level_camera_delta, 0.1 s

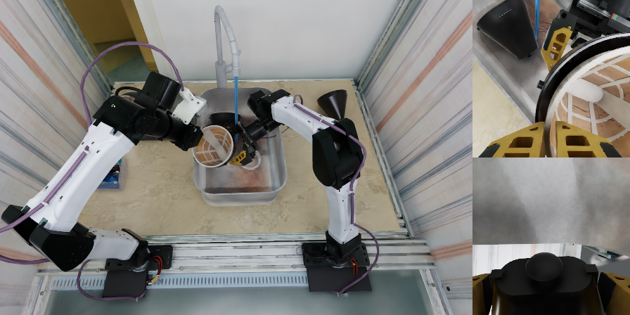R -35 656 395, -83 29 -48, 53 11 -84, 76. L -113 564 386, 41 84 35, 78 -13 -61, 2. Camera 849, -1 87 49, 100 1 0

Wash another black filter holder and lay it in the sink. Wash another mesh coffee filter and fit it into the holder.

R499498500500500501459 L502493503504501498498
